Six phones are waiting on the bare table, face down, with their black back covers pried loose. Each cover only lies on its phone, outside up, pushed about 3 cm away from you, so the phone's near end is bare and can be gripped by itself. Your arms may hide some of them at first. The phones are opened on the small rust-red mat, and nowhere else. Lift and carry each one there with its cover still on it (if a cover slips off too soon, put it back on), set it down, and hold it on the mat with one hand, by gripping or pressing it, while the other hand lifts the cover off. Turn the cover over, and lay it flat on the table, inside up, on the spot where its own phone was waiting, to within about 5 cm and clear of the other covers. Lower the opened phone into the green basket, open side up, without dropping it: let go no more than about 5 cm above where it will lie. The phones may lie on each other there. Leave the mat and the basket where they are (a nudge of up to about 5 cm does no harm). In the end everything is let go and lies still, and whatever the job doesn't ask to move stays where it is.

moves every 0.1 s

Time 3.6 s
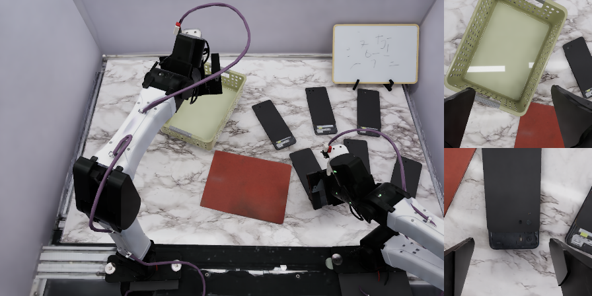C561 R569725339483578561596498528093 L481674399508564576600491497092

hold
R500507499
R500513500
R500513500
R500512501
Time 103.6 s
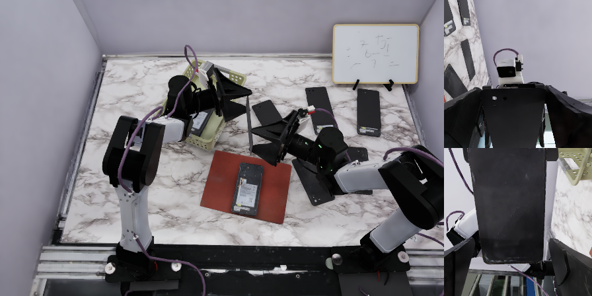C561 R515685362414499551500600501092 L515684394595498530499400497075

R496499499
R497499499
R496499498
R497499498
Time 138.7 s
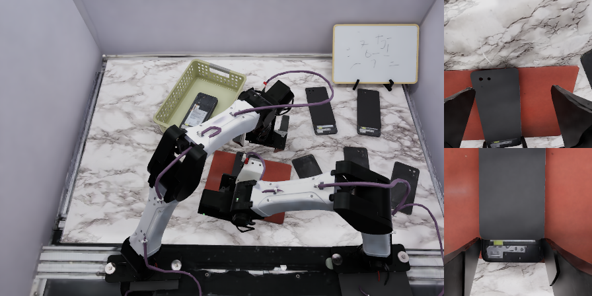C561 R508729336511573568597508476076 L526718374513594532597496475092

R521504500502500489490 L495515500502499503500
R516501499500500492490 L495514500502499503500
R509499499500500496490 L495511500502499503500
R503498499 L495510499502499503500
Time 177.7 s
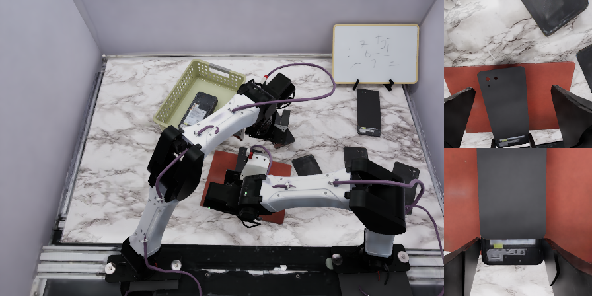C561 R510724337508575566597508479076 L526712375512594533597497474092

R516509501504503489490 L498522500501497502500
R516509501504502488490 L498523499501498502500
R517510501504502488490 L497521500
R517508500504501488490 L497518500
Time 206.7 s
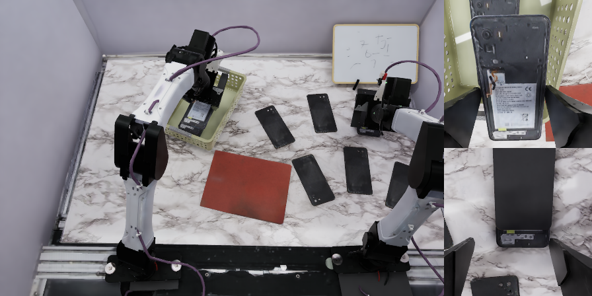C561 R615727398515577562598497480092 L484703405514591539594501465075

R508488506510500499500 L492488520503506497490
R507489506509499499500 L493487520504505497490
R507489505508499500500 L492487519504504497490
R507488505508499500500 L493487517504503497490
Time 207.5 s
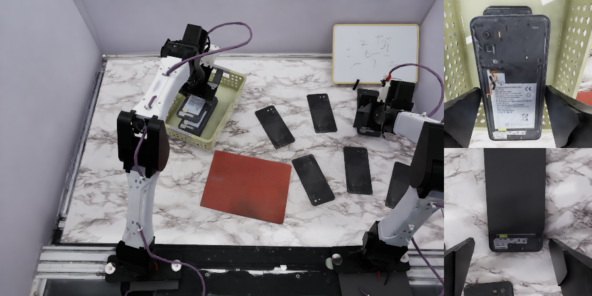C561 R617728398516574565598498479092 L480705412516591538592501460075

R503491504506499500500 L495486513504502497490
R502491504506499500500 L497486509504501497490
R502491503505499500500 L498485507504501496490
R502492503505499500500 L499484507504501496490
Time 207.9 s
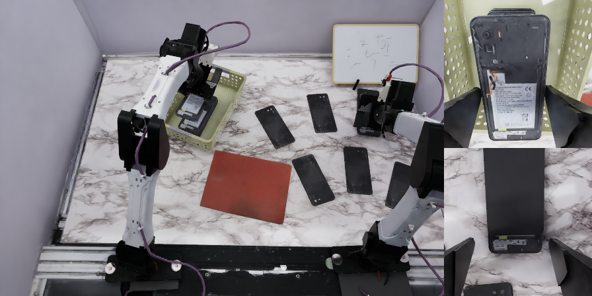C561 R617728399516574566598498479092 L479705413516591538592501460075

R502492502505499500500 L499484507504501496490
R502492502505499500500 L499484507504501497490
R501492502504499500500 L499485506504501497490
R501490503504499500500 L500487505503501498490
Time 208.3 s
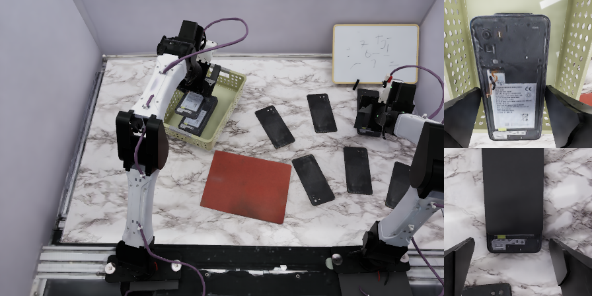C561 R618728398516573567598498479092 L479703414518590540592500460075

R500490504504499499500 L501493502
R500493503 L501495501
R500498501
R500502499
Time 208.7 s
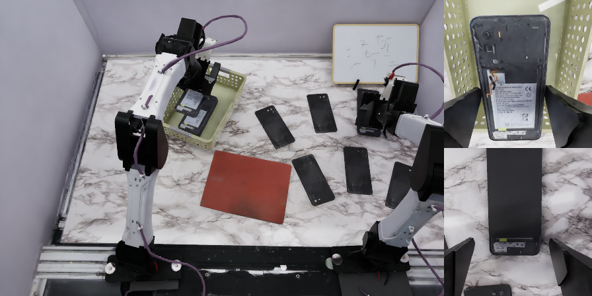C561 R618725400516570570598498480092 L479701415519589541591499459075

R499503498
R499503498
R499503498
R500502499
R500502499
R500502499
R500502499
R500502499
R500508498 L500507500
R501514497 L500513501
R501521497499501501500 L500526501
R502524499 L500535501
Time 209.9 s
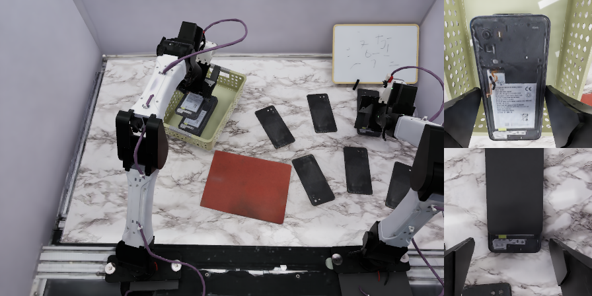C561 R618728398516571569598498480092 L479706414518591538591499459075

R503520502 L501527503
R503517503 L502518506505500499490
R503511504 L503509511508500498490
R502509504 L503511509507500499490
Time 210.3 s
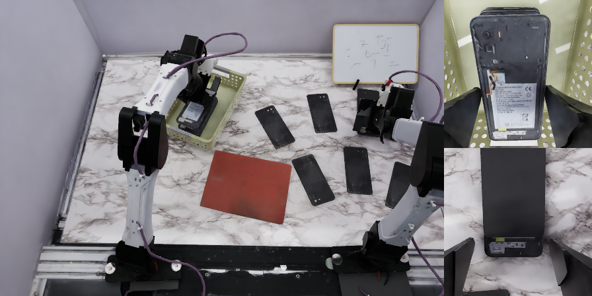C561 R618731399516571569598498479092 L479717413518591536591498459075

R502509502 L502506506506500499490
R502510501 L502501507506500499490
R501509500 L502500507506500499490
R501509501 L502501505505500499490
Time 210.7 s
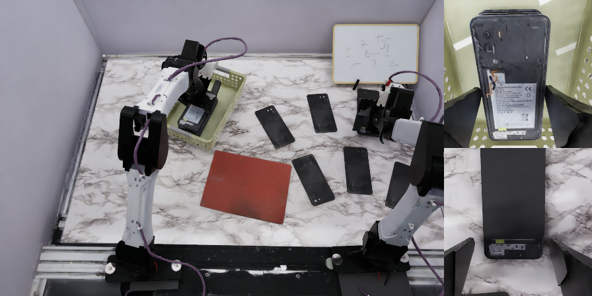C561 R618731399516570569598498479092 L479720414518591538591499459075

R501508500 L501502504504500499490
R501508500 L501502503504500499490
R501507500 L501502503504500499490
R501505500 L501503503504500500490
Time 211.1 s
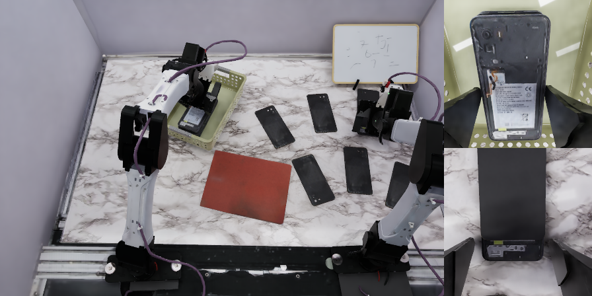C561 R618733399516571569598498479092 L479723414519591538591499459075

L501500502503500500490
L501497503504500500490
L501496503504500500490
L501496502503500500490
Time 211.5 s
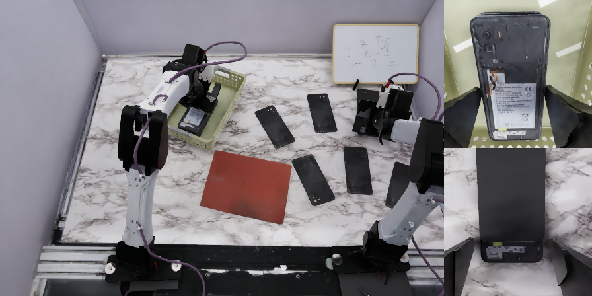C561 R618733399516571569598498479092 L479723414519590539591499459075

L501496502
L501495502
L501495501
L501495501
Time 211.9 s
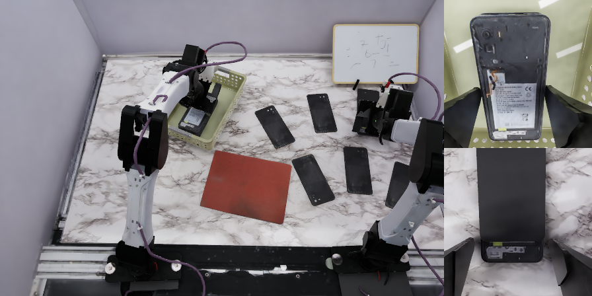C561 R618733399516571569598499479092 L479724414519590539591499459075

L501494501
L501494501
L501495501
L501497500
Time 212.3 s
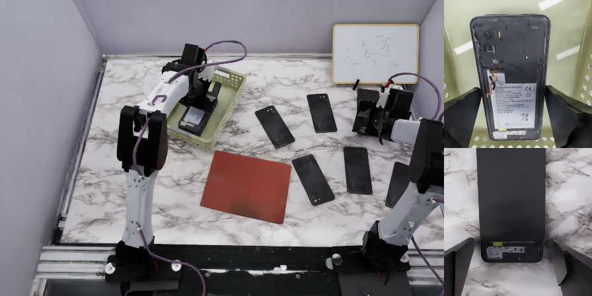C561 R618733399516571569598499479092 L479722415519589541591499459075

hold
hold
hold
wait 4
R500500500500500500469 L500501500500500500518
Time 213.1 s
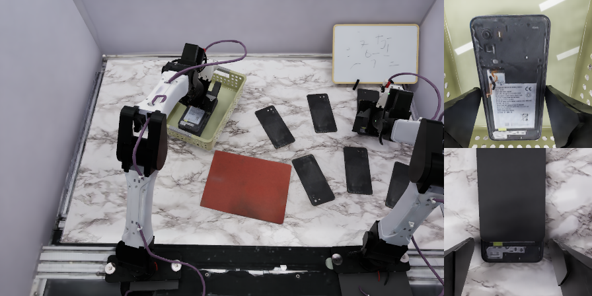C561 R618733399516571569598499479088 L479722415519589541591499459076

R500500500500500500469 L500502500500500500518
R500500500500500500477 L500501500500500500516
R500500500500500499487 L499503498
R500500499500500499487 L499505497
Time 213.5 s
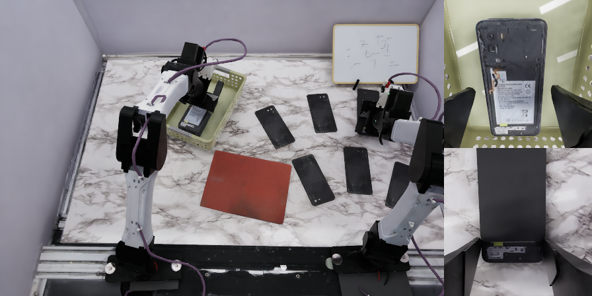C561 R618733399516571569598499479076 L479721415519589542591500459092

R500500500500500499487 L499506497
L500504498
L500503498
L500503498
R500496500 L499495498
R500492500 L499488498
R500484500 L499474498
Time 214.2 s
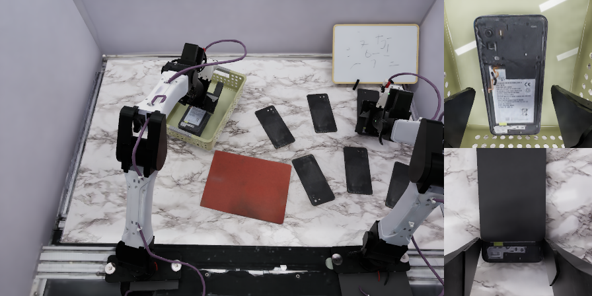C561 R618733399516571569598499479076 L479721414519589541591499459092

R500476500 L500460500
R500475500 L501454503
R501473501 L501460501
R502473506 L500472496
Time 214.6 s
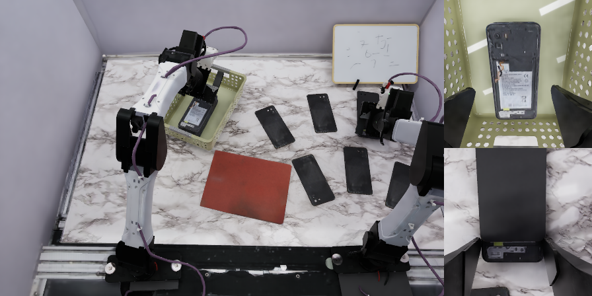C561 R618733396515574566598499479076 L479710416519588543591500459092

R502472509504500499490 L499479494
R503472511505500499490 L500483496
R503473511505500498490 L500485498
R503473512506500498490 L500488498
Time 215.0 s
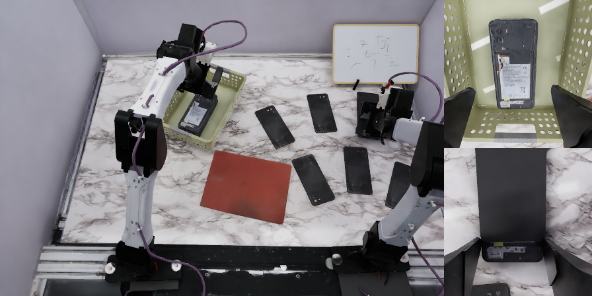C561 R617733396515575565598499479076 L479705415519589542591500459092

R503473512506500498490 L500490498
R503473512506500498490 L501491499
R503474513506500498490 L501494499
R504477514507500498490 L501497500
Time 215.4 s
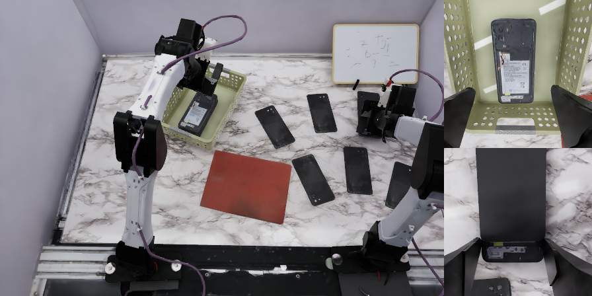C561 R618729396515575565598499479076 L479700415519588543591500459092

R504483513507500498490 L500503500
R503491508505500499490 L501506500
R501497505 L501506501
R501499504 L501506501
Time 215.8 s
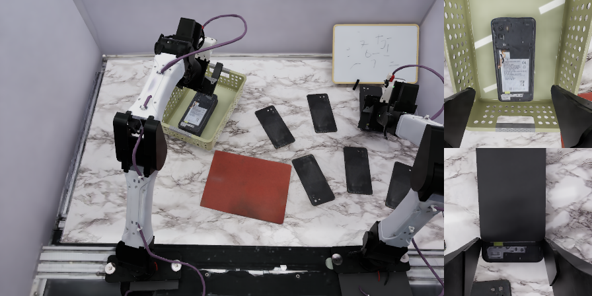C561 R618726398515572568598499479076 L479700415519588543591500459092

R500499504 L501506502
R500500502 L501507500
L501506500
R500503499 L500503499
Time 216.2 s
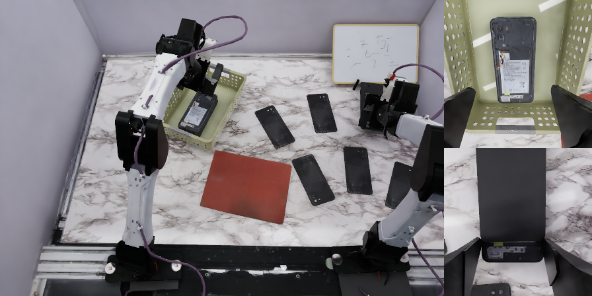C561 R618725399516570569598499479076 L479702415519589541591500459092

R499503498
R499504498 L500498501
R499504497 L500498501
R499504497 L500498501
R499504497 L500498501
R499504497 L500498501
R499504497
R499504497 L500498501
R500504498
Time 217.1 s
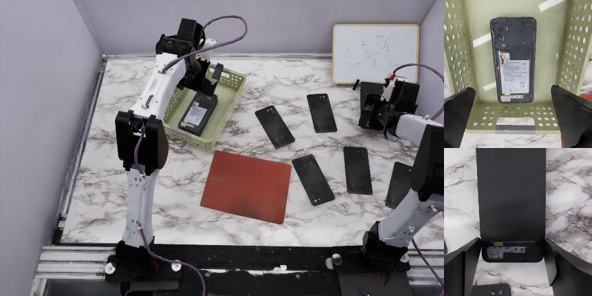C561 R618725399516570569598499479076 L479702415519589541591500459092

R500504498
R500503498
R500503498
R498498497 L502499498
R496493496 L503499497500499500500
R487484491 L507500493499498500500
R479475486 L510500489498497500500
R468473480 L515500485498496500500
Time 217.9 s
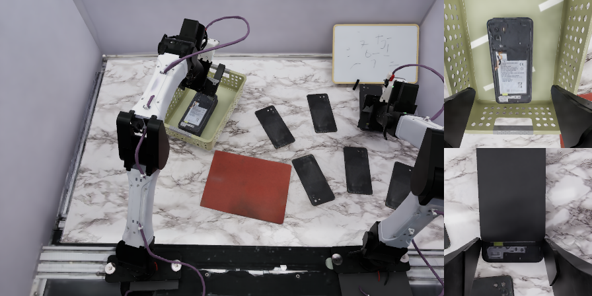C561 R616723397516571569598498479076 L481702414519589541591500458092

R460476477 L517500481498495500500
R462485476499502501490 L513499480498495500500
R463496473497503501490 L511494482499494499500
R465500472496505501490 L511488485502494498500
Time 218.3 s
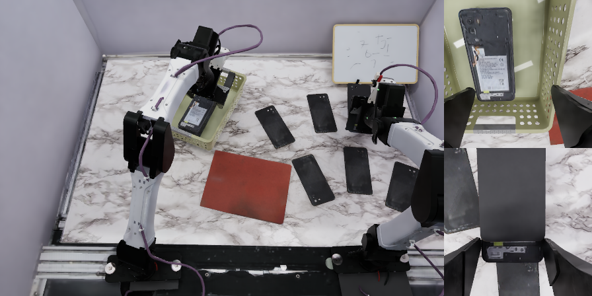C561 R603718391514570570598499482076 L488705409518591537591499458092

R464501471497505500490 L511487486502493498500
R474499478498504500490 L507489489502494499500
R475497479500505500490 L508491490502494499500
R475497479500506500490 L509494488501494499500
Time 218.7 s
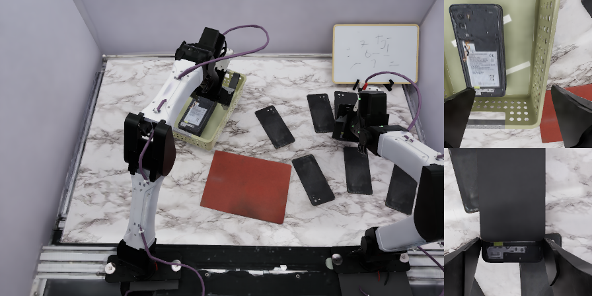C561 R592718385513571569598500482076 L491704406517591537592499461092

R469498474499506499490 L511494484501494499500
R475498479499504500490 L508492488501495499500
R477498479499505499490 L509490488502495499500
R478500477499507499490 L509490488502495499500
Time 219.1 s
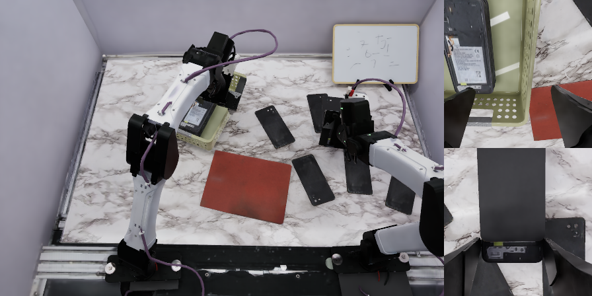C561 R582717379512571570599501483076 L496704402516592536592499461092

R473500473499507498490 L510491486502494499500
R477500477499505498490 L506491488501494499500
R480500477499506498490 L507492488501494499500
R482500477499508497490 L508492488501494499500
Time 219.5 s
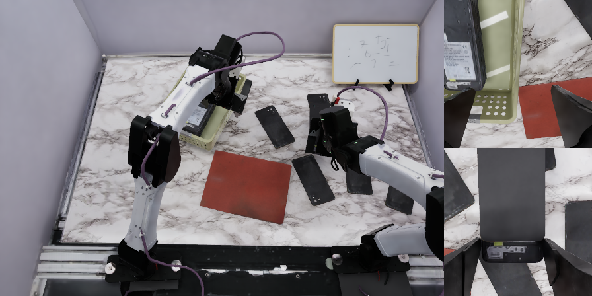C561 R571717373510571570599502484076 L499703399516592536593499463092

R477500473499508497490 L510493485501494499500
R481500477499506497490 L506493487501494499500
R482498479500507497490 L506493485501494500500
R483496481501509497490 L507493485501494500500
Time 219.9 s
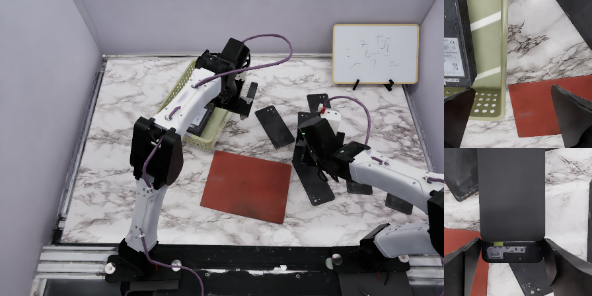C561 R561719366510572568599502484076 L503703396515592536594499465092

R476495479501509496490 L509493483500494500500
R480494485501507496490 L505494486500495500500
R480494487501508496490 L505494486500494500500
R482495486502509495490 L505494484499494500500
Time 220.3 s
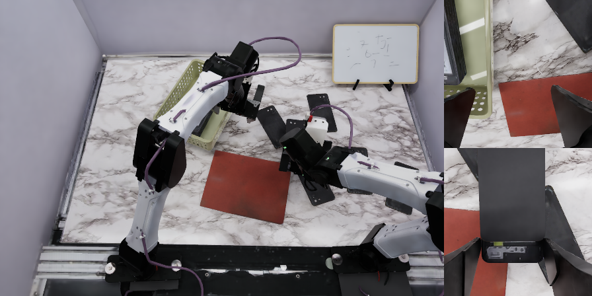C561 R551718359509573568599504484076 L508703393515592536594498466092

R477495481502508494490 L507494481499494500500
R482496485502507494490 L503494484499494501500
R483495486502507494490 L503495483499494501500
R485495486503508493490 L503497483499494501500
